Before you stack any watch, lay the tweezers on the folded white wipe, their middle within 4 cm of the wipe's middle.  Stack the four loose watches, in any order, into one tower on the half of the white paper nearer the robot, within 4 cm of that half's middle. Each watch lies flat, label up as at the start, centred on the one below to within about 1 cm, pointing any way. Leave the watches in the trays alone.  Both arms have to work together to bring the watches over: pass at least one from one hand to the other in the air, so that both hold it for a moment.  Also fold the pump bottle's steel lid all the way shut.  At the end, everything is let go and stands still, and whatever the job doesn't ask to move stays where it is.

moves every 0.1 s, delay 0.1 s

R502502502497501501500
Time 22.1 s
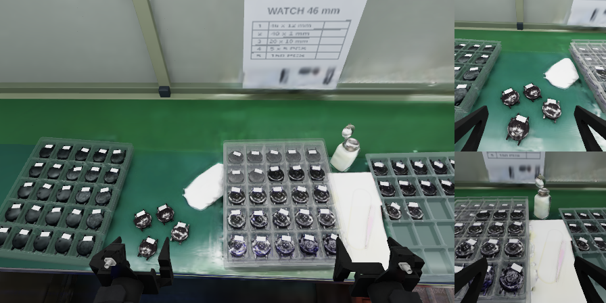C557 R562642290502534594600499498099e569642169 L449645292504537593600498497099e434642173

R502501505495501501500
R506501509491503502495
R509502514487505504495
R511503517485506504490
R511506517484506504490
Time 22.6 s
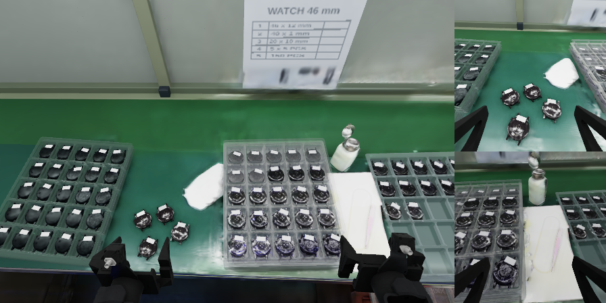C557 R565645291506552585600501493093e569642175 L449645292504537593600498497099e434642173

R510507517484506505490
R509508517483506505490
R509508518483505504490
R509508518483505504490
R511509516482506504490
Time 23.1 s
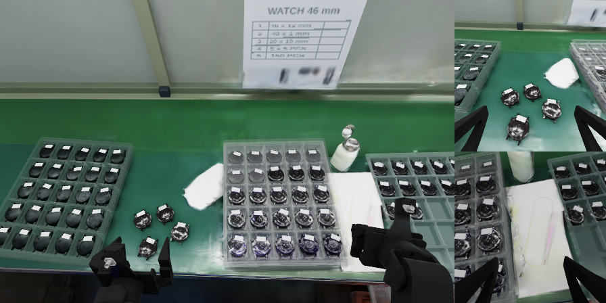C557 R571650297508577564598505482073e569640192 L449645292504537593600498497099e434642173

R512509516482506504490
R512510517482506503490
R512510517482506503490
R514511516482506503490
R516511515481506503490
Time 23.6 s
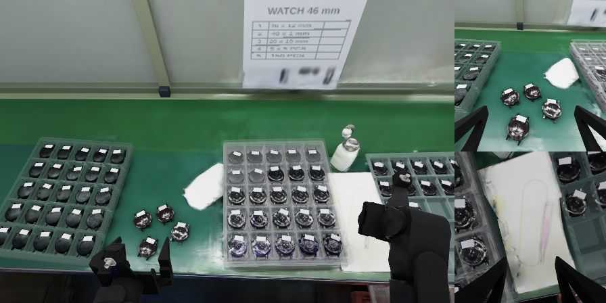C557 R576654303506594535595505470053e573633211 L449645292504537593600498497099e434642173

R515512514481506503490
R520511512479503498490e579429550
R522513509483502495490e542447540
R518514508489501494491
R503518502492502500495
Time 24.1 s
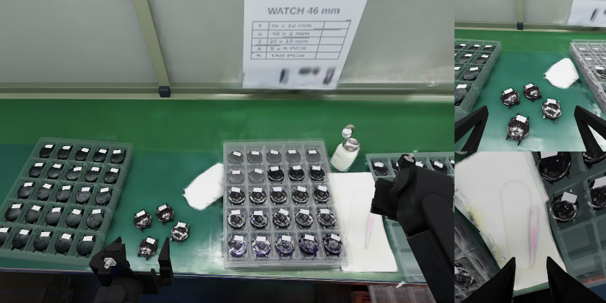C557 R584657309502600509592502460033e595612228 L449645292504537593600498497099e434642173

R496519499492501501500
R496509501496500501500e500489510
R496503505e504488510
R502502504
R506505502
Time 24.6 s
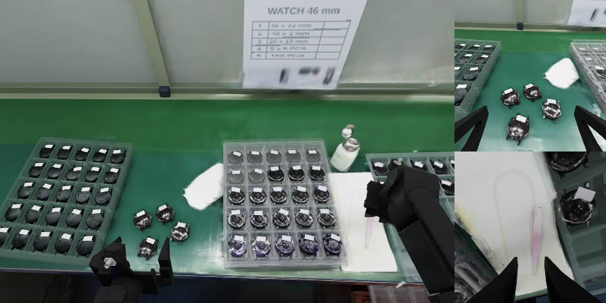C557 R582664308499600501592501460030e594609233 L449645292504537593600498497099e434642173

R502508501499501500500
R500507501e501492507
R499503502e502492506
R503498503500499497500
R505497504
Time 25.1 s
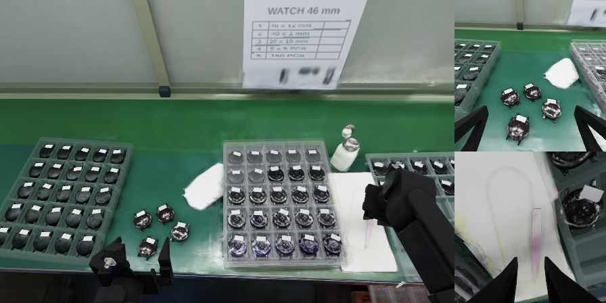C557 R582667308499600499591501459030e595607233 L449645292504537593600498497099e434642173

R503498503
R502497503
R502497503
R502498503
hold
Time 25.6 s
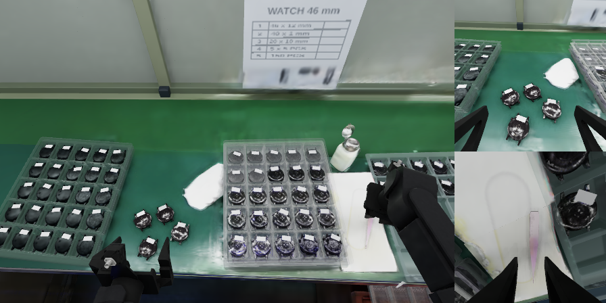C557 R583667309500600500591500459030e595607234 L449645292504537593600498497099e434642173

hold
hold
hold
R500502500
R501504500
R501510500
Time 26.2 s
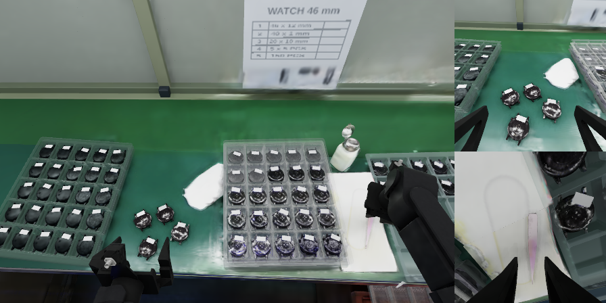C557 R583667309500600500591500459030e595607234 L449645292504537593600498497099e434642173

R500514500499501501500
R499515498e498496505
R496514499e498495506
R498510500
R498510500
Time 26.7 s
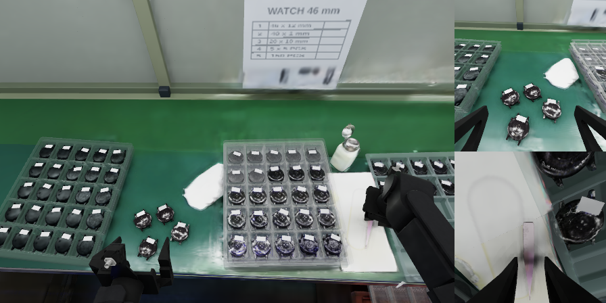C557 R585673309501600500591499458030e595606235 L449645292504537593600498497099e434642173

R496508499
R494506499
R493506498
R493506498
R493505498499500501470
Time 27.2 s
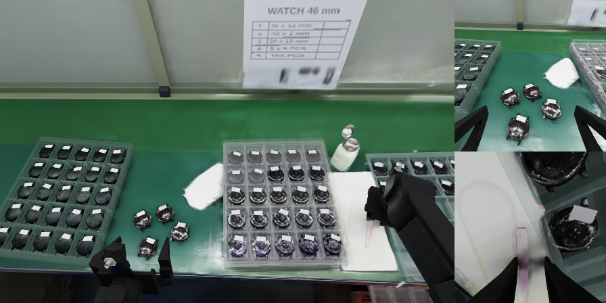C557 R586674310502600500590499457030e594605236 L449645292504537593600498497099e434642173

R493505498499500501470
R494505498499500501483
R495505497499500501491
R495504497499500501491
R495504497499500501491
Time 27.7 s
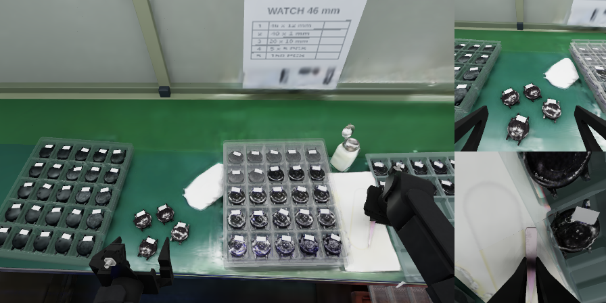C557 R586674310501600500590499457010e594605236 L449645292504537593600498497099e434642173

R495504497
R495504497
R495504498
R495504497
R495502497 L505500501500501500500
R495500497 L509499502499502500500
R493494498e505495501 L518499503498505500493
R491488498e507493501 L526497506499507501493
R494474500501502499491 L533494509499509501489
R494461504503506499491 L538494510498510501493
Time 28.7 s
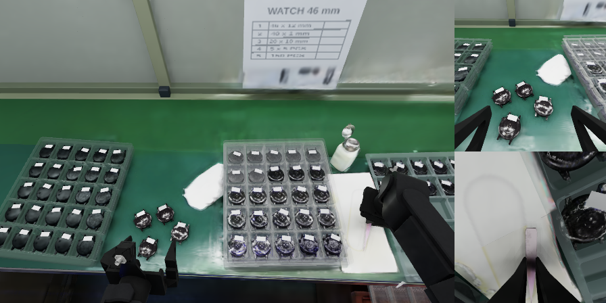C557 R582673308499600497589499455010e594604237 L455645293509541591600499490090e434642175

R493454508504507499491 L540495510497510501488
R491453508504507499491 L540497510497509501492
R492459511505504499491e510477511 L531498508498507501500
R483468513506501499491e504476514 L530499507498507500492
R479474510504501497491 L532499507497508501492
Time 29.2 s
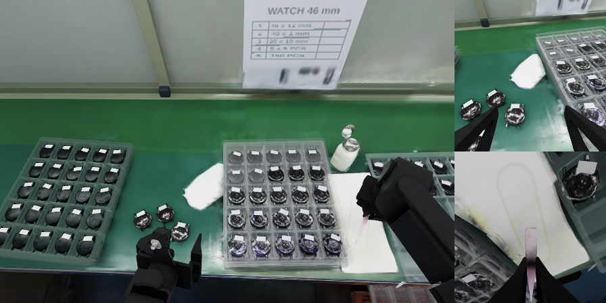C557 R576659308498600496582500442010e595600239 L471644295521545587597500476075e436642182

R474480508503500499491 L531498508498508501495
R466484509503498500491 L531496509499508500492
R462486510503498500491e483487517 L529499507497507501492
R460486510503498500491e481483519 L532499507497507501495
R464485511503497498491 L534497508498508500492e503497523
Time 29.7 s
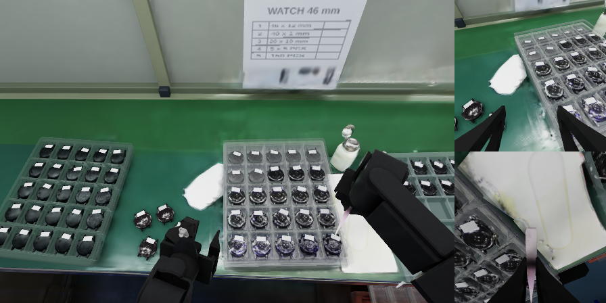C557 R562655310499600497580499440010e589596246 L483643297530550582594501465059e439642190

R464487510503498499491 L533498508498508501492e501496524
R464491508 L531499507497509501495
R466491508e475486516 L528499506497508501493
R468489510e475482516 L526499507498507501493
R471486512 L529498506498507501500
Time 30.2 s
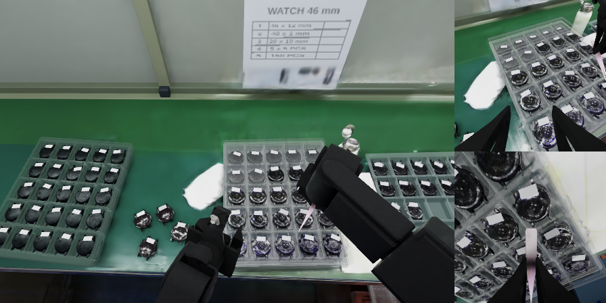C557 R543653313499600498581500442010e577592253 L496642300538553575589502454045e441641199

R482490509 L522499504498505500500
R484493506 L518499503499504499494e499496514
R487494506 L515500503498504500494e497496514
R487492508e486486508 L516500503499505502500
R483490507e486485508 L508500504
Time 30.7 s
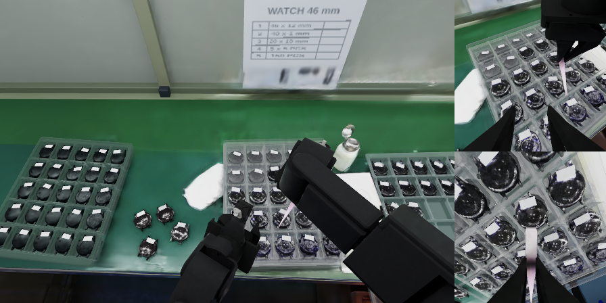C557 R532652315499600498581499442010e568589257 L506641301544555571585500447037e443640205

R491489509 L509501502499503501500
R496492507 L508501501e496496510
R497494505 L508499503e495496511
R496493506 L507500502500503501500
R495492506 L504503502
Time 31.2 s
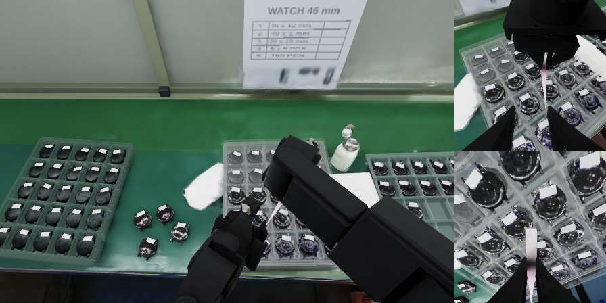C557 R526651316500600498582499442010e562586259 L509641301546556569583500445037e443639208

R494492506 L503503503499502502500
R495492507e495488505 L505501503
R498492506e497489504 L504500503
R504490508 L503500502e496497506
R504493506 L503501501
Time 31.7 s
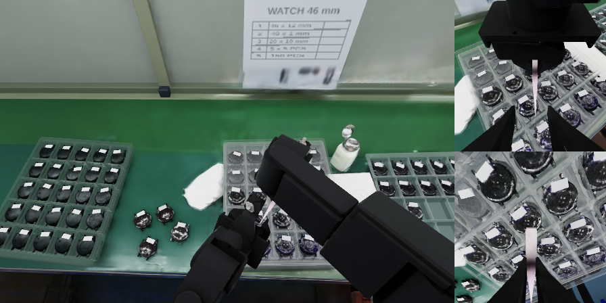C557 R523651317500600498582499442010e559584261 L511641302546557568582500443037e443638210

R503494504
R503494504 L498502501
R503494504 L498502501
R503494504 L499502501
R501495504
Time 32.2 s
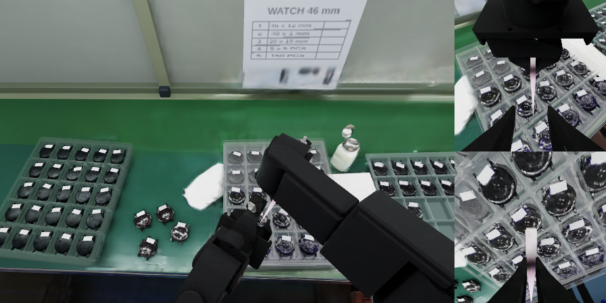C557 R523650317500600499581499442010e559584261 L511641302546557568582501443037e442638211

R500497502
hold
hold
hold
hold
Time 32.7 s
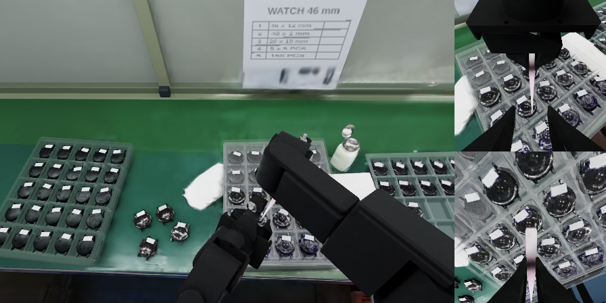C557 R523649318500600500582500442010e559584261 L511642302546557567582501443037e442637211

hold
hold
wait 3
L503505505
L506510510
L508513512
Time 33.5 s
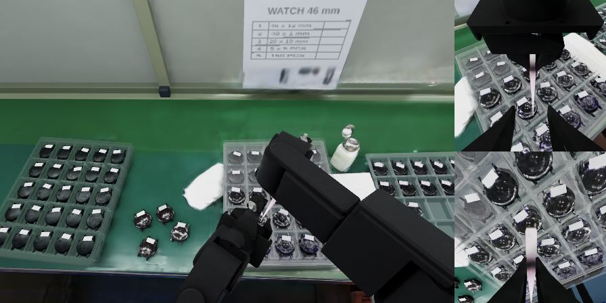C557 R523649318500600500582500442010e560584261 L512642303547557568582501443037e442637212

L509512509
L510509506
L510503503e502497508
L510502502e500497508
L508501503
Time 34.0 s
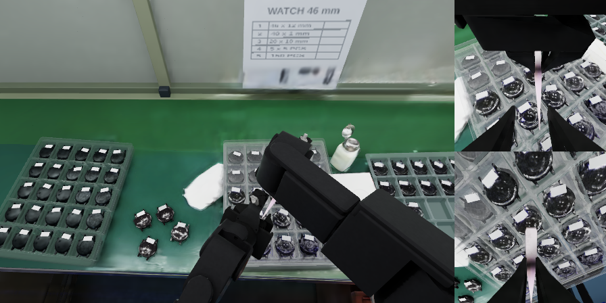C557 R523649318500600500582500442010e560584261 L514647307546557568582501443037e443636215

L503505505
L503507505
L505506504
L506503502
L505501500499501499495
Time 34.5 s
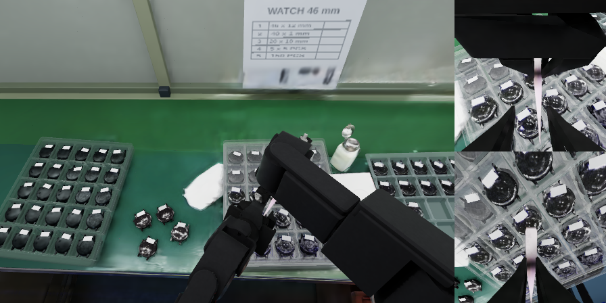C557 R523649318500600500582500442010e560584261 L514649309546558568582502443037e443635218

L505499500500501499495e499498504
L504498500
L504498499
hold
hold
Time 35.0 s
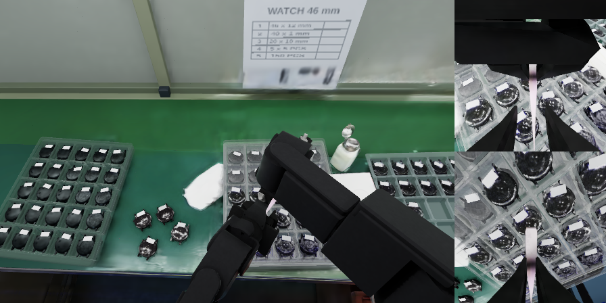C557 R523649318500600500582500442010e560584261 L516649309547557567582500442032e443634219

L500499500500500500495
L500500500500500500495
L500499500500500500490
L500499500500500500490
L500499500500500500490
L500499500500500500491
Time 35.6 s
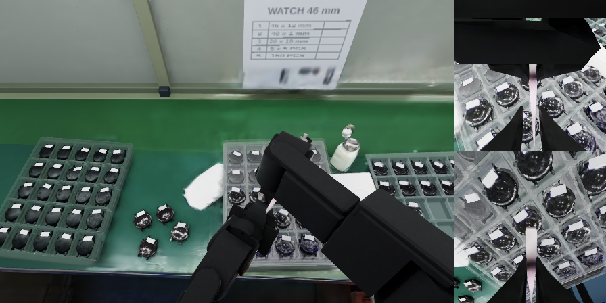C557 R523649318500600500582500442010e560584261 L516649309547557567582500442016e443634219

L500500500500500500493
L500500500500500500495
L499500500500499500495
L499500500500499500495
hold
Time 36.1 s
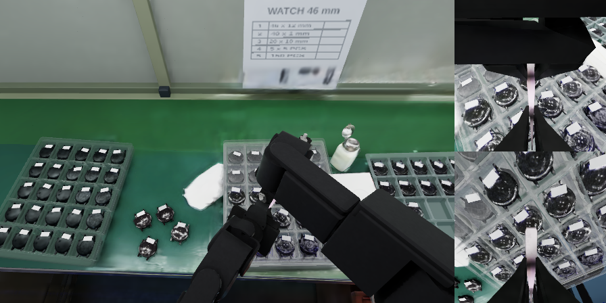C557 R523649318500600500582500443010e560584261 L517649309547557567581501442005e443634219

L500500500500500500505
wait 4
R500500500499500500521
R500500500499500500521
R500500500500500500518
hold
hold
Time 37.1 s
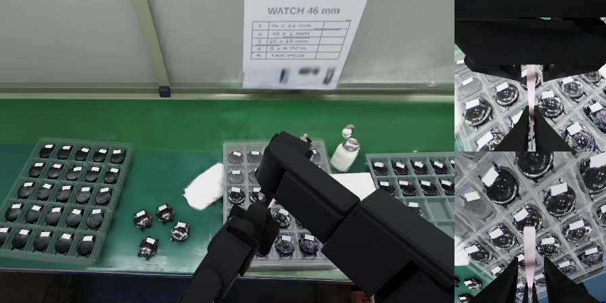C557 R523649318500600499582500442029e560583261 L516649309547557567582501442005e443634219

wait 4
R502496502
R503491504 L499500500
R511485511504497499500 L493501501
R519482517508495498500 L486501503
R527486519513492497507 L474502506
R527490519516488497507 L466502508
